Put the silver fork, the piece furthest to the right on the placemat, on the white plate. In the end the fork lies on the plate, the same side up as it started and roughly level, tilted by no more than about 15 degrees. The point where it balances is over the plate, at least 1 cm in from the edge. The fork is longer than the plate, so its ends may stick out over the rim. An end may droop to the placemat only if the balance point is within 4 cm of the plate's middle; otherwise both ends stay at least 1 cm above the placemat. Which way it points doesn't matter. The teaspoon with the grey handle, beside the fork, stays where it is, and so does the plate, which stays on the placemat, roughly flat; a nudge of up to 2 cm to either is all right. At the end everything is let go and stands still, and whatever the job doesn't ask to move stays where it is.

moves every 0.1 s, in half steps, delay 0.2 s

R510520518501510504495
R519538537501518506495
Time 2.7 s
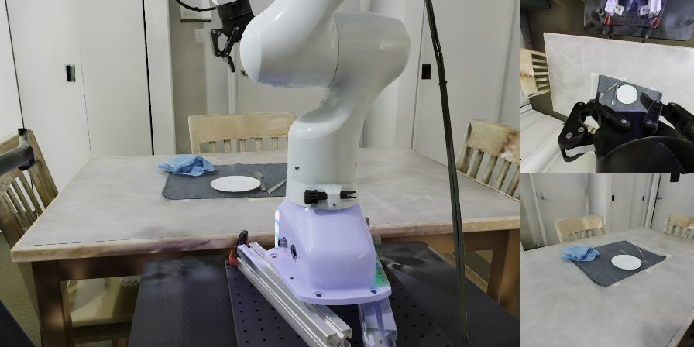C515 R498511521530595506409530472089e523417410

R537574567503534513487
R550602592504546519491
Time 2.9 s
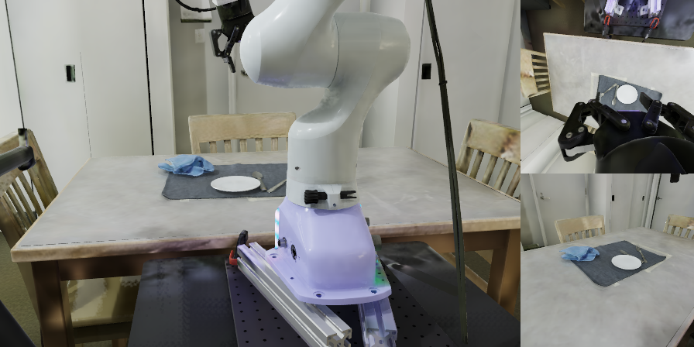C515 R499512522529595505408530474084e523417412

R557624608504554521485
R557634612503558523492
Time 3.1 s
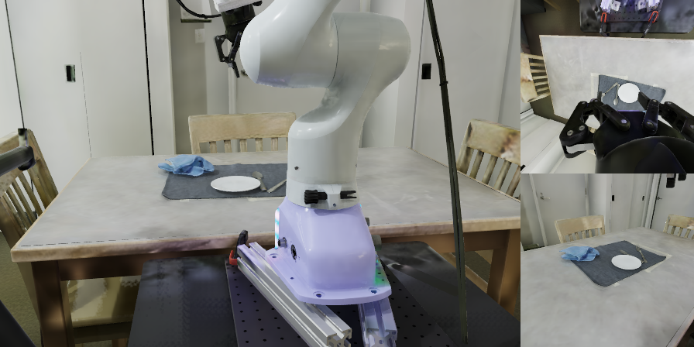C515 R502517528526596504405527483075e522416417

R551638610503558525485
R544638611503558525491
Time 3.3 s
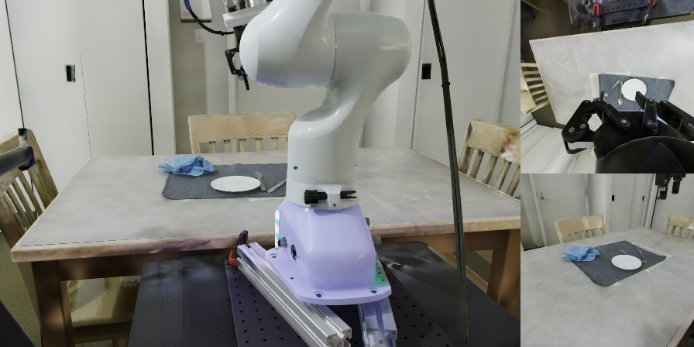C515 R507527535522598502402522497066e522416426

R541640608503560525485
R537642606503560525491
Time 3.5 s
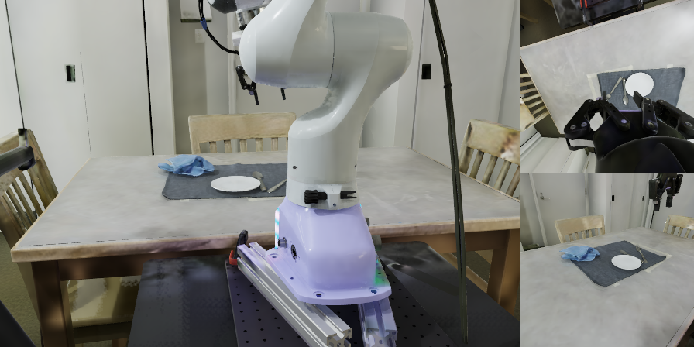C515 R511537542516599500402516510057e522417437

R535648599503560523485
R534652593503560523491
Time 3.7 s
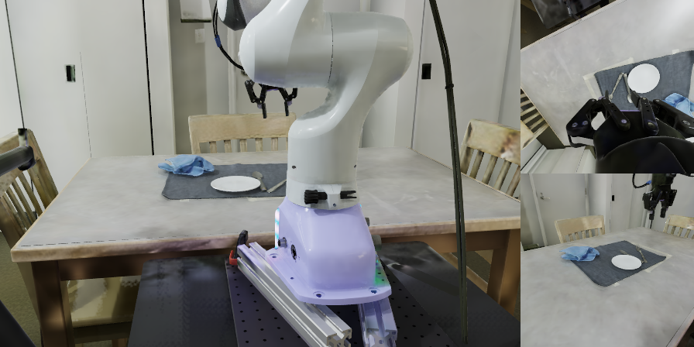C515 R515547548510599499404510525049e523419448

R529640579503542517494
R523628568502526511500
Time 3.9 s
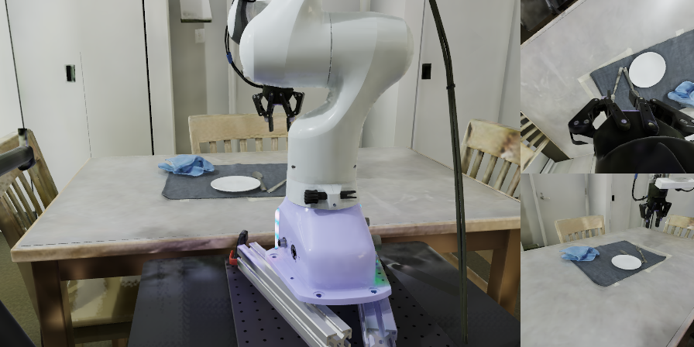C515 R517558554505600499408505538040e524423459

R514598552501514504500
R508574540502510502500
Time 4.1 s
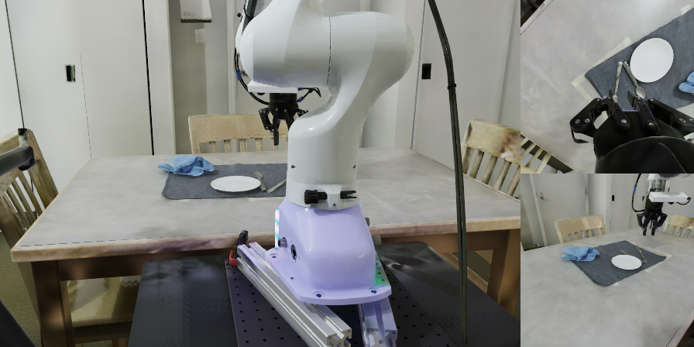C515 R520569558501600499411502545040e526428468

R504542529502506502500
R503518523504506501500
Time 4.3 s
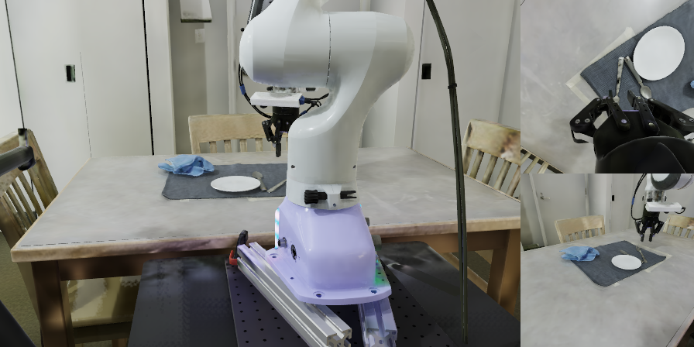C515 R520576560501600499412501547040e526432473

R505504517
R503496513
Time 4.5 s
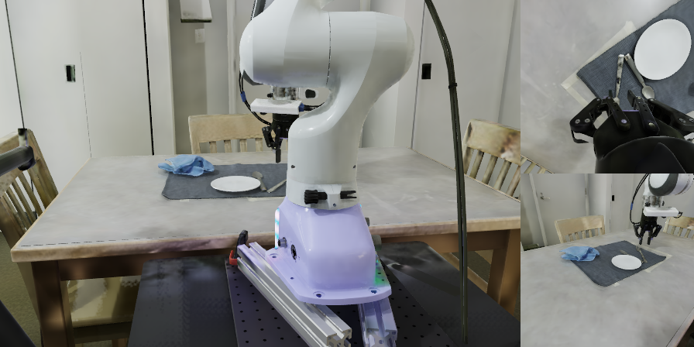C515 R520578562500600499412501547040e526434476

R504496509
R505498507
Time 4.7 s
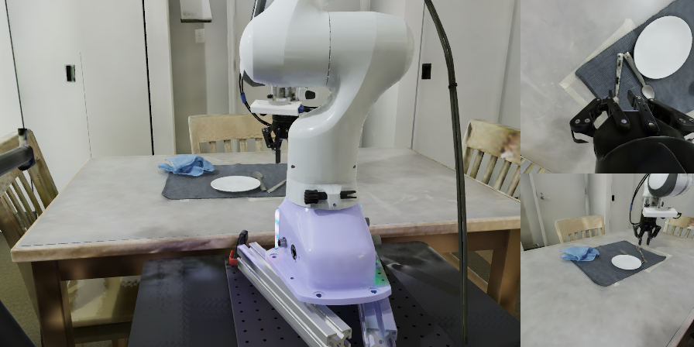C515 R520578562500600499412501547040e526434476

R505498505
R504500503
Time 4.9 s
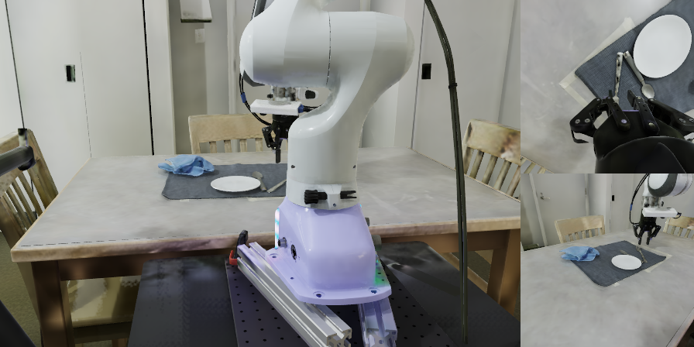C515 R520578563500600500412500548040e526434476

hold
hold
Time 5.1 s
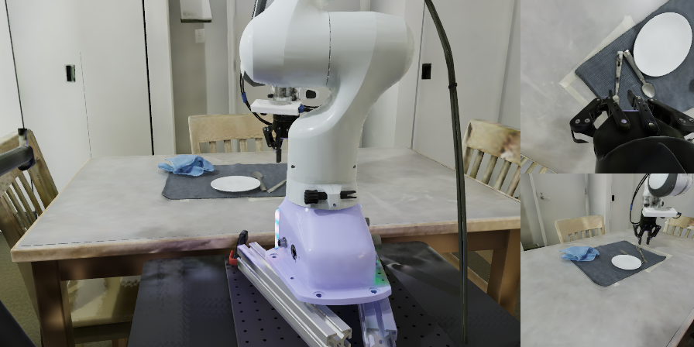C515 R521578563500600500413500549040e526434476

hold
hold
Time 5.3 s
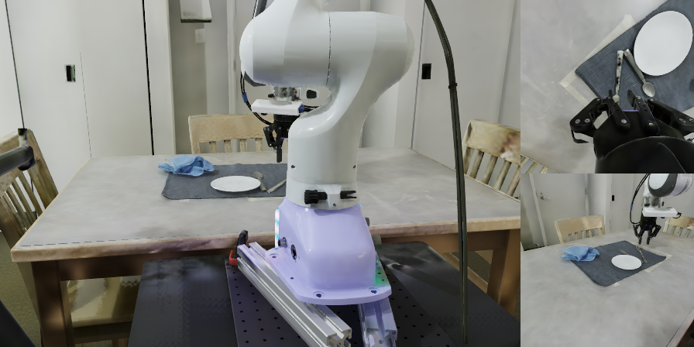C515 R521578563501600500413500549040e527434476

R499534506500502502500
R501566513500504502500
R502584511
R502590511
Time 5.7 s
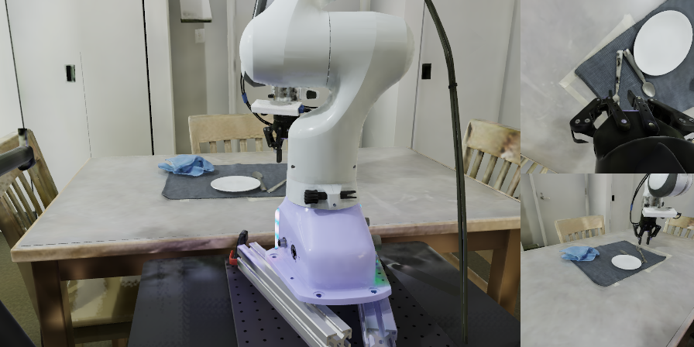C515 R521580564500600501413500550040e527435478

R500570508498502500495
R498546510498500500495
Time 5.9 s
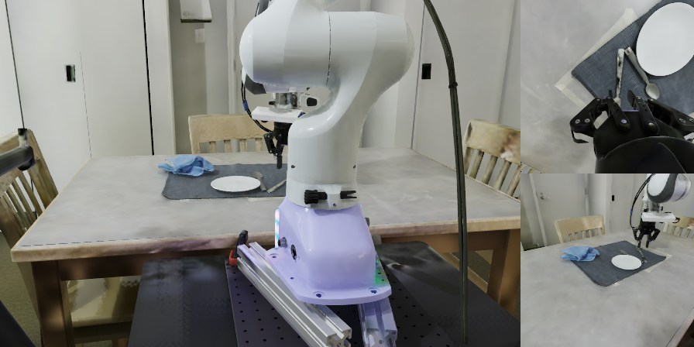C515 R521587564500600500414500550040e527439481

R498522510500500500479
R498506508500500498483
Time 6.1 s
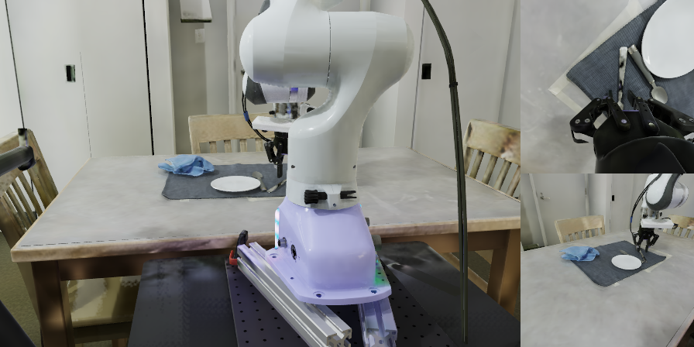C515 R521592564500600500414500551035e527441484

R499500506500500498484
R500498502500500498494
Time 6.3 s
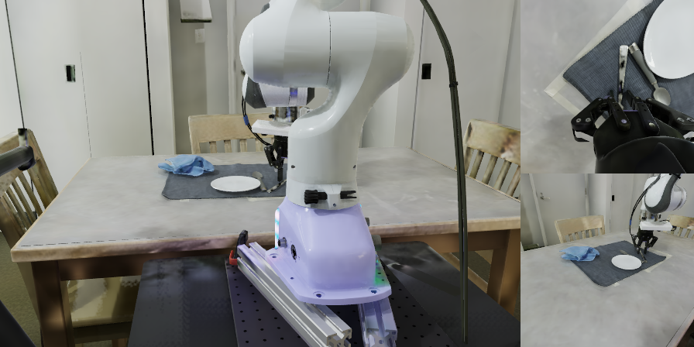C515 R521593564500600500414500551025e527442485

hold
hold
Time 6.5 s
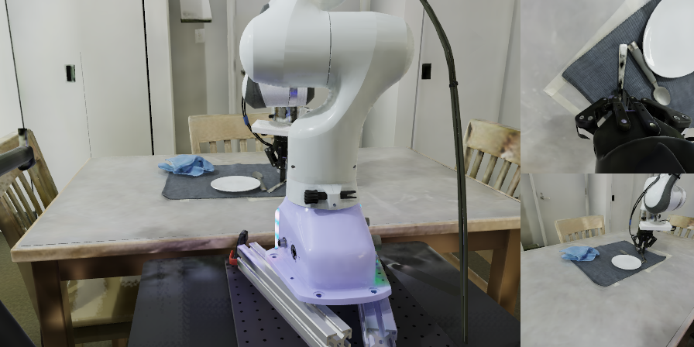C515 R521592565500600500414500551018e526443485

hold
hold
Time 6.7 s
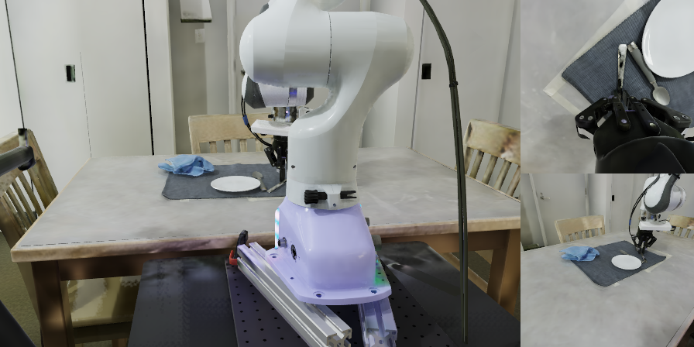C515 R521592565500600500414500551018e526443485

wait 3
R502502500500498500482
R502502500500498500482
R502502500500498500486
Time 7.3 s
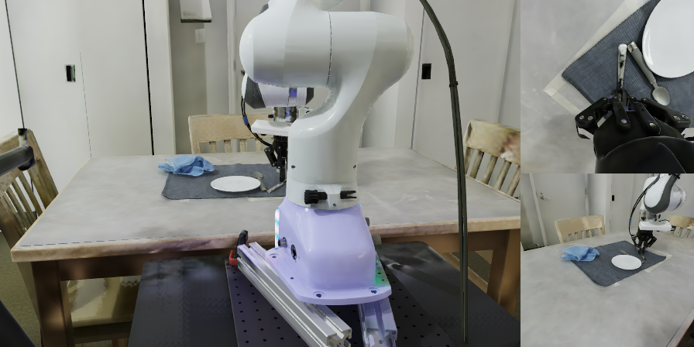C515 R521592565500600500414500551015e526443485

R502500500500498500492
R502490500500500500492
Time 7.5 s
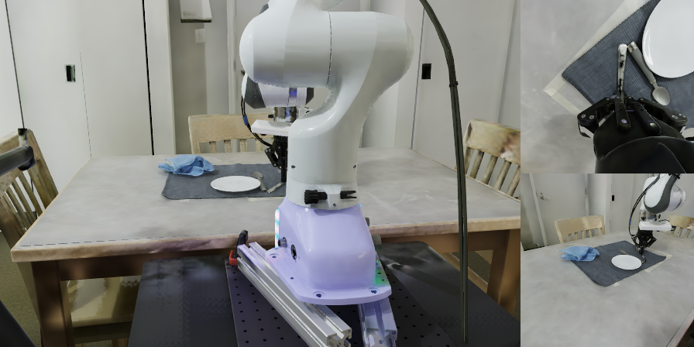C515 R521592565500600500414500551009e526443485

R502480500500500500492
R502458500
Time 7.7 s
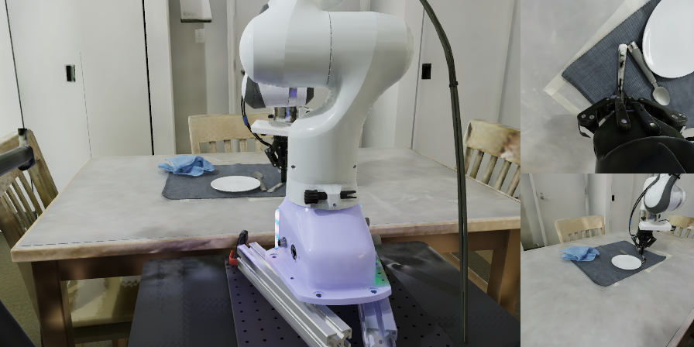C515 R521592565500600500414500551009e526443485

R502438498
R501426494
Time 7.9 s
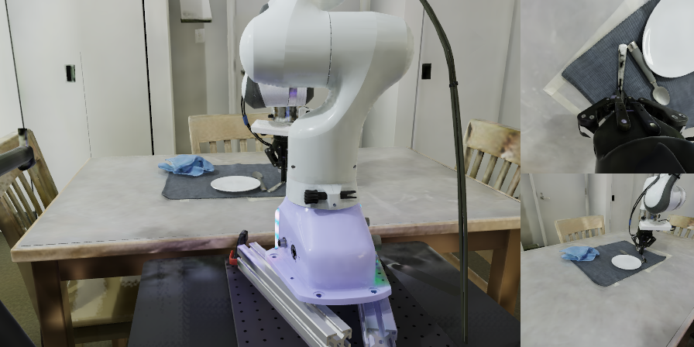C515 R521592565500600501414500551009e526442485

R500424488
R500442482
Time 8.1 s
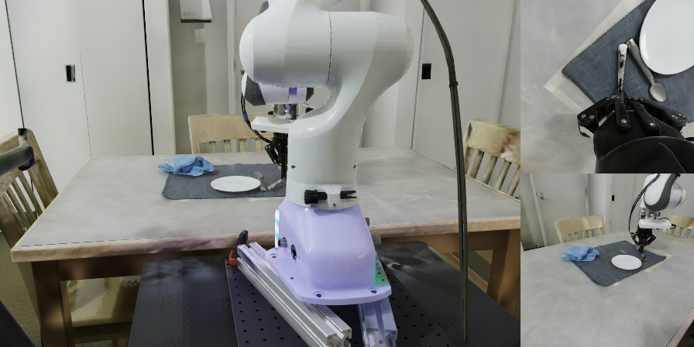C515 R521588567500600502414499551009e526441483

R499462477
R499480473494500501492
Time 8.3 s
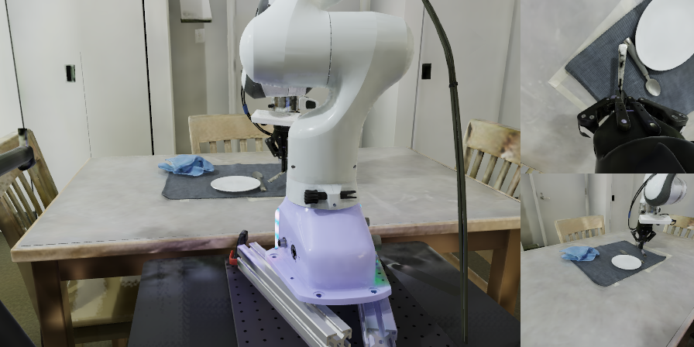C515 R521583568501600502414499551009e526439481

R497488473493500503492
R498490479
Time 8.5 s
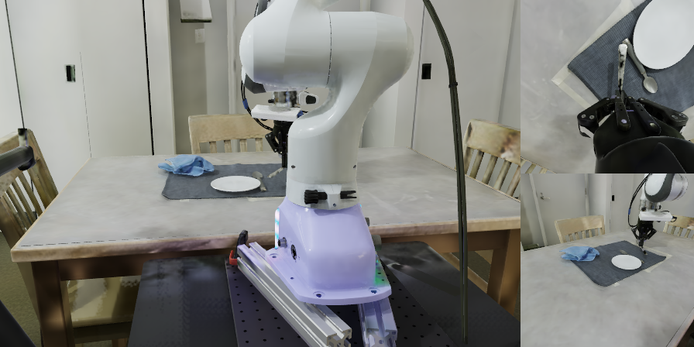C515 R521582567501600502414500551009e526437480

R496490489
R497492495
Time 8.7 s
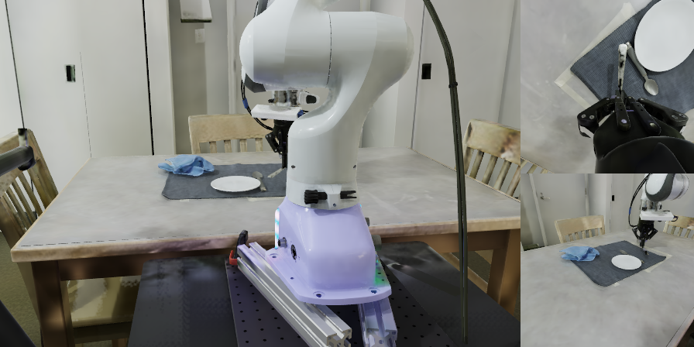C515 R522582565501600500414501551009e526437479

R496496499
hold
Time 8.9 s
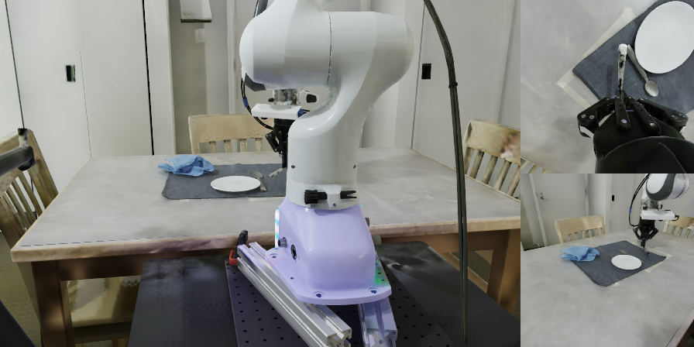C515 R521581565501600500414501551009e526436479

hold
R498502502
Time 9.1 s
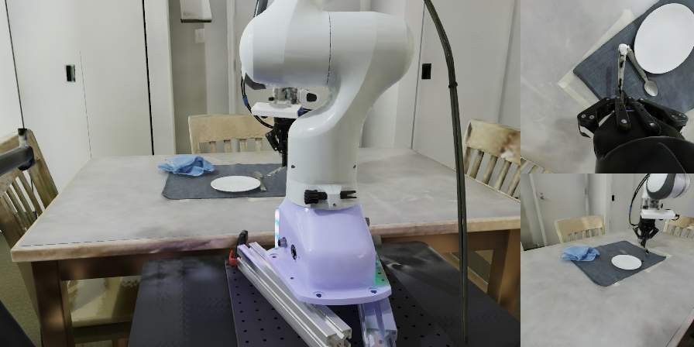C515 R521580564501600500414501551009e526436478

hold
hold
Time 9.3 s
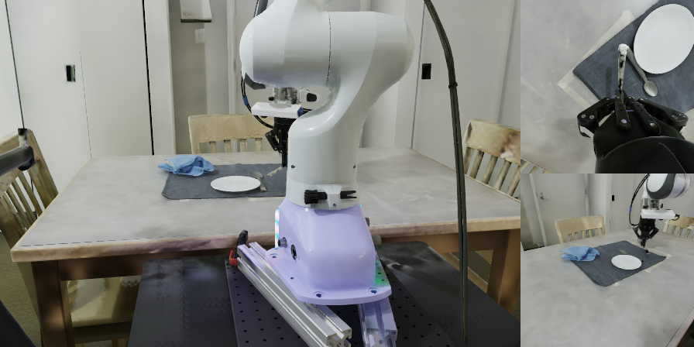C515 R521580564500600500414500551009e527436478

hold
R502502502
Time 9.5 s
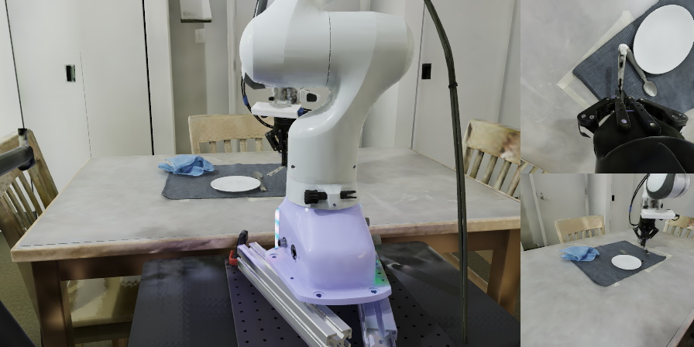C515 R521580564500600500414500551009e527436478

R502502502
R502502502
